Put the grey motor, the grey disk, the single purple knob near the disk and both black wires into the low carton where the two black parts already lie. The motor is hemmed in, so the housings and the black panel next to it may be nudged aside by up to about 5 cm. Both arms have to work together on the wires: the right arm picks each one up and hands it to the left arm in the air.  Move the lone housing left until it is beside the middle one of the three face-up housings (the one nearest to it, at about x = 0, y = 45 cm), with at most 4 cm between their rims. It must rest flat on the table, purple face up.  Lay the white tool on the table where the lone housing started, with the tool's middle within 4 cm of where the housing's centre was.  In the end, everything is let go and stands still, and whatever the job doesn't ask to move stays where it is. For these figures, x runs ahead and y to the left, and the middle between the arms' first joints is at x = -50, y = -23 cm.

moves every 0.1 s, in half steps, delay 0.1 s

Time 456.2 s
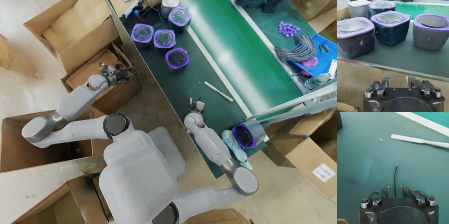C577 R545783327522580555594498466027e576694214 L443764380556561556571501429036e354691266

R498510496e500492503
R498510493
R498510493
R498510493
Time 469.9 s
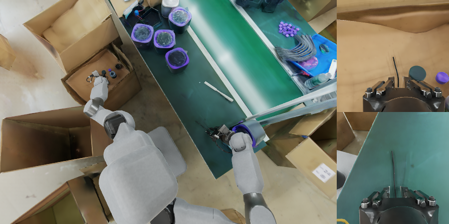C577 R560783282466589531565498576023e577670181 L341863417464575556584500554017e387753306

R496508504
R496508502
R496508499
R496506499
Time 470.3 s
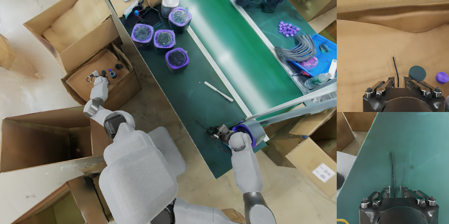C577 R560783283466588532565497576023e577670182 L341863417464575556584500554017e387753306

R496506499
R496508499
R496508499
R497506497
R497506497
R497508497499500501477
R497508497499500501477
R496506496499500501486
R497504497
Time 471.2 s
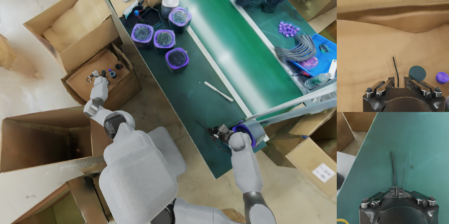C577 R560784283466588532565498576003e577671182 L341863417464575556584500554017e387753306

R497504497
R497502497
R497502497
R497504497
R497504497
R497502497
R497492497 L504488496
R497482497 L508476491
R492462512 L520446484
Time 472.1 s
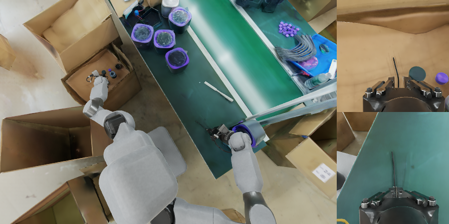C577 R559784283465588531565499576003e577670182 L341862417464575556584501554017e386753304

R487444526 L533422479
R466438555503496500498 L550396481
R451442574 L564384483
R435450595501494499498 L574380484504504498500
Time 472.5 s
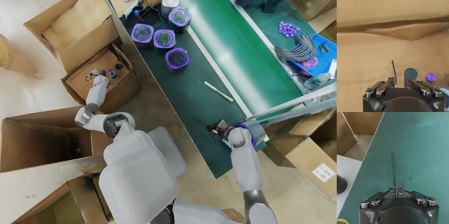C577 R554775289465588530564499577003e576666187 L347846411463575554584502555017e377749291

R433456606501494499498 L579380485504506498500
R427460612503494500498 L587390479506518497518
R431462611503496500498 L592398479506526497518
R437466599 L598412467504536498513
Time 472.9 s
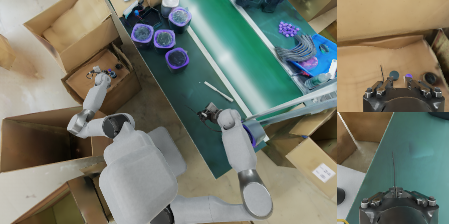C577 R539767309464589529561499579003e574664205 L363824407468574559588500548028e371743279

R443468592503496500498 L608414468508544500500
R463478564 L606420461508548500500
R476482544 L609422461507550498500e456402460
R492490520 L604420463506548500500e458394472
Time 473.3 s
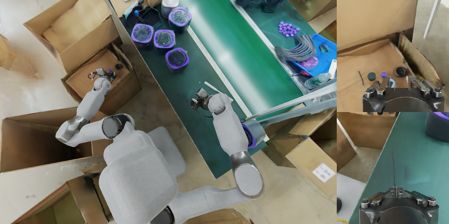C577 R529763324463589528559499581003e570664219 L384807401489571569598497519036e364731267

R496492510 L607422460507550501500
R500494503 L609420461508550500500
R500494503 L603422459506548500500
R499494504 L603420461507548501500e481414497
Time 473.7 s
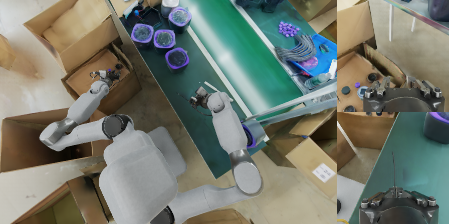C577 R528762326463589528559499580003e569664221 L405792393515567572598496483036e358712263

R499494504e494488503 L604422463507548501500e486418503
R500496503e494488503 L606424461507548501500
R504498501 L604422463508548500500
L607426460506550500500
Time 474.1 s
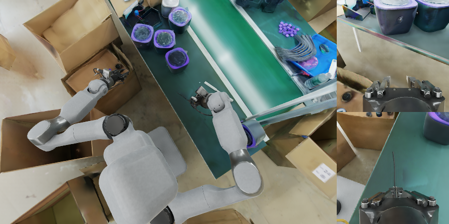C577 R528761326463588529559499580003e568663221 L426776386539564566587498450036e355698264

L607432457504552501500
L608446450504554504500
L609458443503558506500
L613470433502562507500e497490565
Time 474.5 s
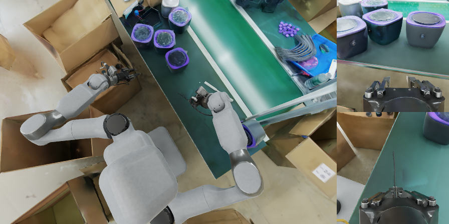C577 R529761326463588529559499580003e568662221 L448764376561563548562501421036e354689271

L612476431500564508500e499504581
L614476431500564508500
L613476433500564508500
L612480431499564510500
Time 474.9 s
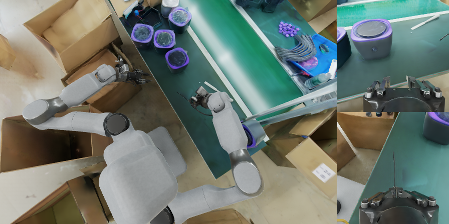C577 R528761326463588529559499580003e568662221 L471759362573567517520503402036e355687289

L610482433501564511500e542514647
L610480433502566510500e561520653
L613474433499564507500
L601480440499556507500
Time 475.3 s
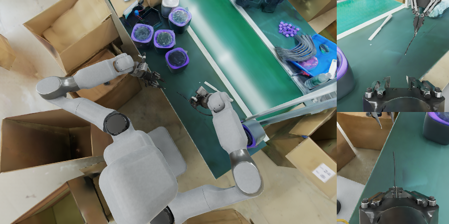C577 R528761326463588529559499580003e568662221 L493755348567572483473502404036e365688318

L588484448500550506500
L561490466500536506500
L539492481500522503500
L517496494499508501500
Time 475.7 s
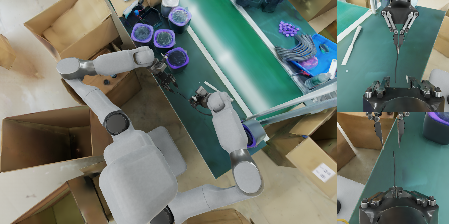C577 R528761326463588529559499580003e568662221 L509753339555575463444500417036e381689341

L506498497
hold
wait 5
L507508495501504499500
L515518492503506500500
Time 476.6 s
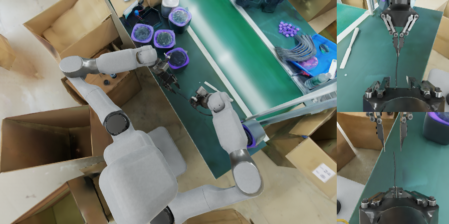C577 R528761326463588529559499580002e568662221 L511752339554575461442500419036e384689343

L522532488501506501500
L525538485500506500500
L516530488
L510520492
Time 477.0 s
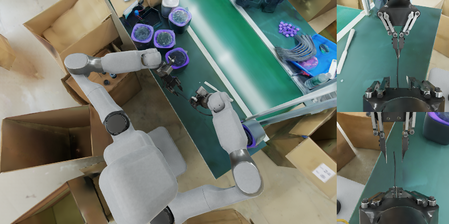C577 R528761326463588529559499580002e568662221 L515757336553575460439501421036e389689347

L506510497
L501506499
hold
hold
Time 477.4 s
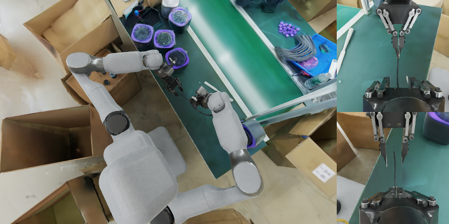C577 R528761326463588529559499580002e568662221 L516759335553575460438501421036e390689348

L500502500500500500464
L500502500500500500464
L500502500500500500476
hold
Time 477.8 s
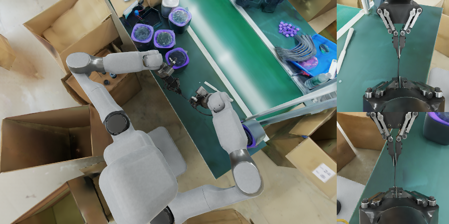C577 R528761326463588529559499580002e568662221 L516759336553575460439501421003e390689348

hold
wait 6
R501500501500500500522
R501500501500500500522
R500500500500500500518
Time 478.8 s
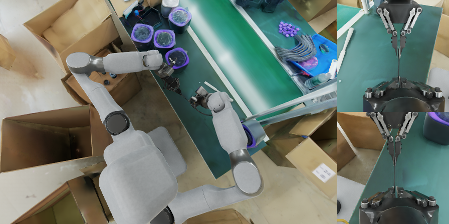C577 R529761326463588529559498580012e568662221 L516760335552575460438501421002e390689348

R496502499500500500505
R496502499
R496500499
hold
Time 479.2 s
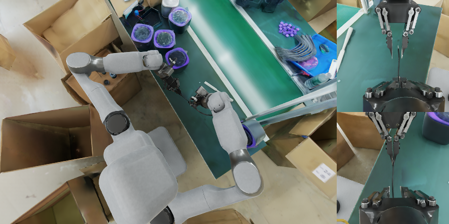C577 R529761326464589529560498580023e568662221 L516760335552575459438500421002e389689347

R503492497 L492492509
R510484495 L482486516500498500498
R535480500501506501500 L456482536501484499498
R557482506501510501500 L434482551503474497498
R589496519501518501513 L409492561500456494498
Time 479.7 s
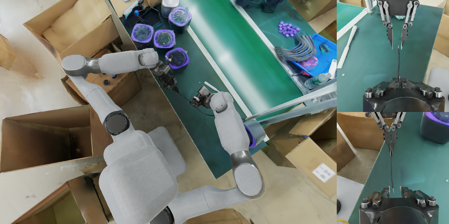C577 R532759326463588530561499579023e569662219 L510757340555575463443501418002e383689341

R606512529503522500513 L400500565500444492498
R619528533503526500509 L387512565500438492498e395514342
R620536534503528503500 L387516562500436492498e416522337
R622538538503530503500 L390516562498434490498
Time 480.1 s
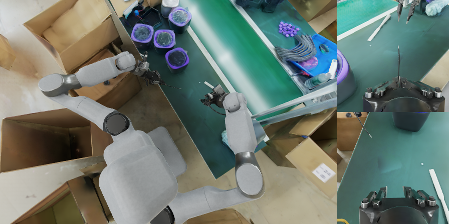C577 R553762331468587536572498569035e570666219 L489757353569571489480504402002e363689315

R621538540501528501500 L390514562498434490498
R614538539501524501500 L388516563498434490498
R612542537503524500500 L388516563499434489498
R595542530503518500500 L388516563501434490498
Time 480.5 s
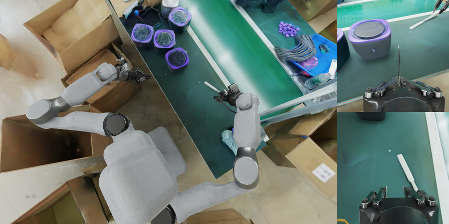C577 R575769339474586543584498555035e570675224 L466760367571566524528504404002e354693285

R573538524501512501500 L388518560498436490498e504514404
R550528516500506500500 L391528554497440492498e507510425
R532520510e494538516 L385540549497444494498
R516508504e500526503 L386556542496452499498
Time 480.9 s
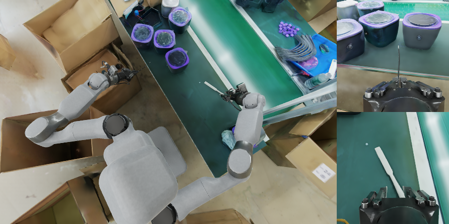C577 R588776343476586545587498549035e568684231 L444765379558562553567501426002e355697266

R502502504 L386566536494456500498
L387574532493458499498e505516486
L385578531493460499498e503514494
L384580529493462502498
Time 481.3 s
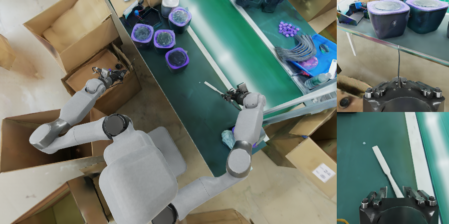C577 R589777343476586545587498549035e568687231 L422777387539564567587499450002e356703260

L385578531493460502498
L385578531494460500498
L385578531494460500498e505542515
L384580529493458499498e507540522
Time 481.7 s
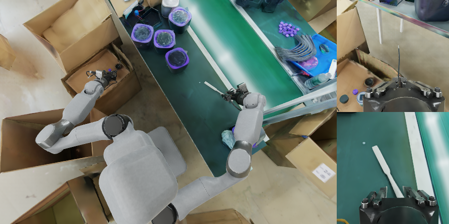C577 R589777343476586545587498549035e568687231 L399792393519567572597498476002e358711260

Re503512494 L387578529493460502498
Re503512494 L387578532493462502498
L388578531494462500498
L385580531494460500498
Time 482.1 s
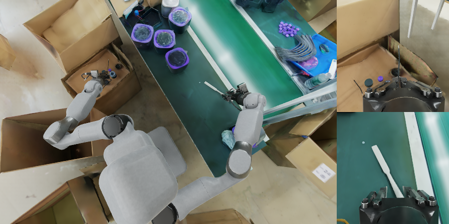C577 R589777343476586545587498549035e569688231 L376807400498570571600499504002e360720266

L387580529494460500498
L398586529494462500498
L403594526494462500498
L419608521494464497498
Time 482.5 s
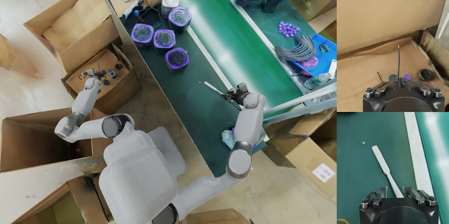C577 R589777343477586545587498549035e569688231 L355823406478572566595500531002e365733275

L426616519496464499498
L434622513496466499498
L440620513494468497498
L451604509496476499498
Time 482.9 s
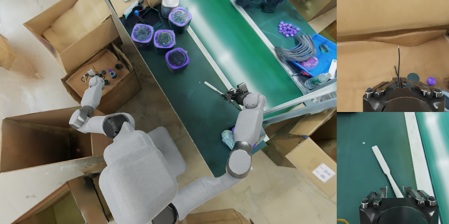C577 R589777343477586545587498549035e569688231 L341845411464574557585500553002e375746290

L462588506497482500498
L479566497497488500498
L490546493497494500498
Re501510496 L496526496
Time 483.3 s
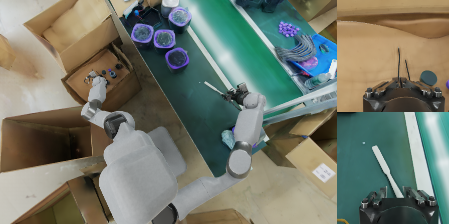C577 R589777343477586545587498549035e569689231 L336860413459575552578500562002e385753302

Re503510494 L497518497
L499508499
hold
L499502499500500500516
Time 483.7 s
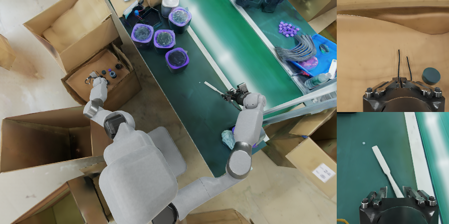C577 R589777343476586545587498549035e569690230 L335863412459575551578500563002e387754305

L499502499500500500516
L499500499500500500513
hold
hold
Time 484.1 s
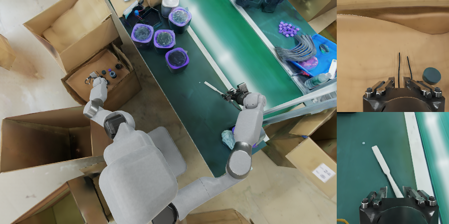C577 R589777343477586545587498549035e569690230 L335863412459575551578500563017e387754305

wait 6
R495510506
R488520513500504500500
R482528519
R480526519
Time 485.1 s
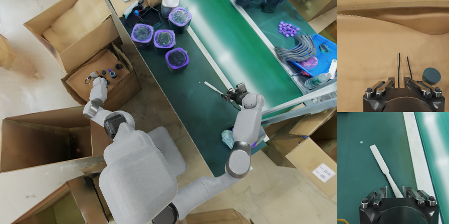C577 R588780344478586546588498547035e569691231 L335863412459575551578500563017e387754305

R488518516
R498510509
R502504504
R500502503
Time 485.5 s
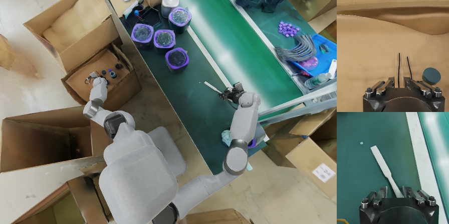C577 R586783347477586546588498547035e567694233 L335863412459575551578500563017e387754305

hold
hold
hold
hold
hold
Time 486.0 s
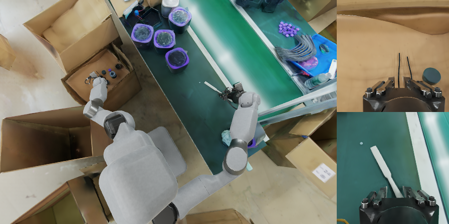C577 R586783347477586546588498547035e567694234 L335863412459575551578500563017e387754305

hold
R499500501500500500464
R499500501500500500464
R500500500500500500475
R499502499500500500488
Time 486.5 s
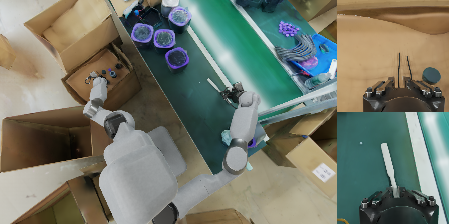C577 R586783347477586546588498547013e567694234 L335863412459575551578500563017e387754305

R500500500500500500489
R500500500500500500489
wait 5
R497488497 L504490496
R493476496 L507478493
R473458488 L518448486
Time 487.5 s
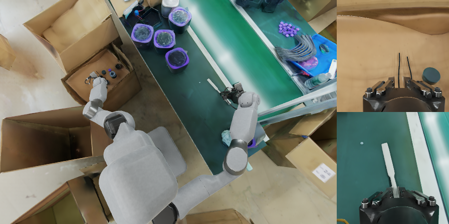C577 R585782346477586545588498547012e568693232 L335862411459575551578500563017e385753302

R452446481501500501490 L527424482
R416456467 L542398481
R391470460 L553384481
R367486449 L560378485
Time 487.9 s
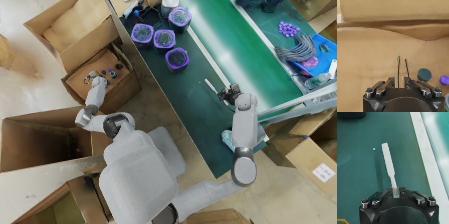C577 R576775341479586546589498545012e573686222 L341847406458576550577501563017e378750289

R360490448e516470444 L563380484
R362496447e511470456 L562380483
R371502442 L562380483
R395518452 L555392485
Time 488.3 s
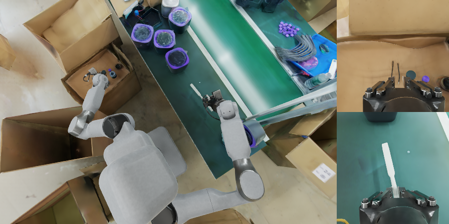C577 R551773331478586546589498546012e576682212 L352824401458576550577501563017e373745278

R415530463e498486496 L549406488
R452542475e496484507 L534436490
R475542486 L522458496
R493526496 L510484495e485478502
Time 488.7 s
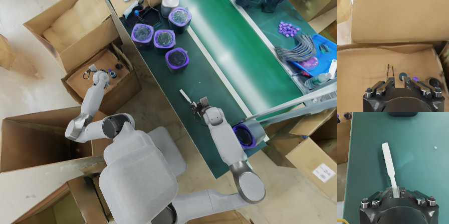C577 R536780325477586546588499547012e576680210 L360808398459575551578500563017e371742273

R496514499e491472516 L504494498e483476506
R500504503e492466515
R506500500
R503500500500502500523
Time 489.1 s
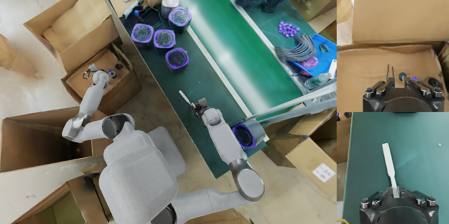C577 R535783325476586546588499547012e575678212 L360806398459575551578500563017e369740273

R503500500500502500523
R503500500500500500519
R501500499500500500506
hold
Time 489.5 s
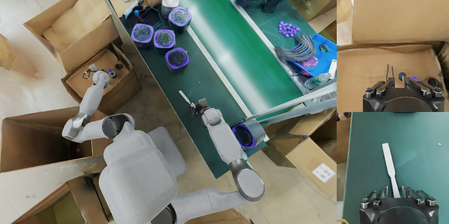C577 R535783324477586546588499547033e575678213 L361806398459575551578500563017e369740273

hold
hold
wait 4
R504488496
R507478490
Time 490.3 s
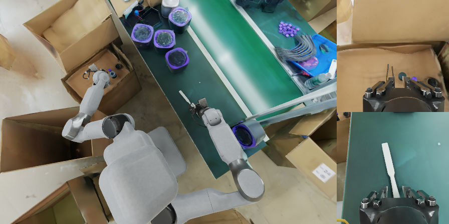C577 R536783324477586546588499547034e575677211 L361806398459575551578500563017e369740273

R511454470504500501500e497440465
R512436454510498504500e496424439
R520422431516498506500
R515418416520498510500
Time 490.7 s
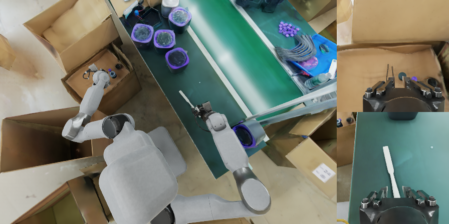C577 R539772318475582551588498547034e575668201 L361806398459575551578500563017e369740273

R509426416520498510500
R504436425520498510500e486486373
R499458448515498508500e486492414
R501476466510500504500
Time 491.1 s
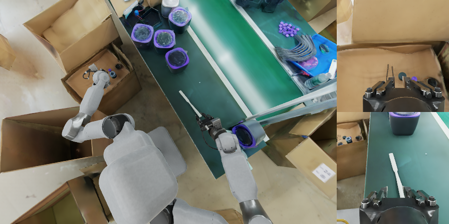C577 R541757303469572562588498547034e575664176 L361806398459575551578500563017e369740273

R497488486
R498498493
hold
hold
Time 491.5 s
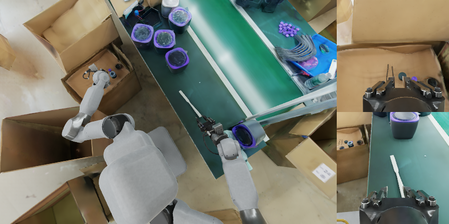C577 R541755300468569565589497546034e574664169 L361806398459575551578500563017e369740273

hold
hold
hold
hold
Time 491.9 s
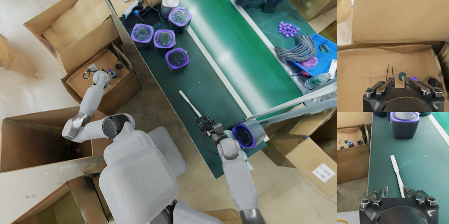C577 R541755300468569565588497547034e574664169 L361806398459575551578500563017e369740273

hold
hold
hold
hold
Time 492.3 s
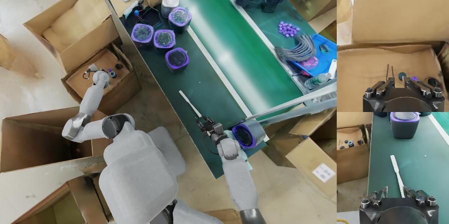C577 R541755300468569565588497547034e574664169 L361806398459575551578500563017e369740273

hold
hold
hold
hold
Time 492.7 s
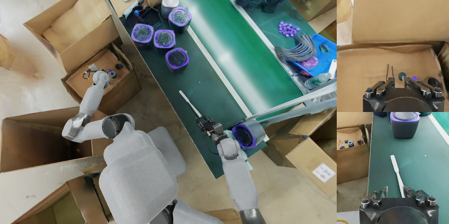C577 R541755300468569565588497547034e574664169 L361806398459575551578500563017e369740273

done
